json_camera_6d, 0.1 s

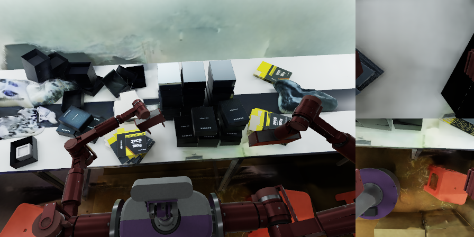R 364 106 902, 1 30 95, 100 -10 2, 92. L -133 65 1322, 25 47 84, 90 -44 -2, 92. Camera 1202, 0 -57 -82
{"right": {"position": [0.364, 0.106, 0.902], "rotation": [-0.098, -0.948, 0.302, 0.995, -0.098, 0.018], "gripper": 0.092}, "left": {"position": [-0.133, 0.065, 1.322], "rotation": [-0.359, -0.764, 0.535, 0.899, -0.438, -0.022], "gripper": 0.092}}

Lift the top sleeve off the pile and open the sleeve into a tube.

{"right": {"position": [0.364, 0.106, 0.902], "rotation": [-0.098, -0.948, 0.303, 0.995, -0.097, 0.018], "gripper": 0.092}, "left": {"position": [-0.145, 0.066, 1.324], "rotation": [-0.366, -0.765, 0.530, 0.897, -0.442, -0.018], "gripper": 0.092}}
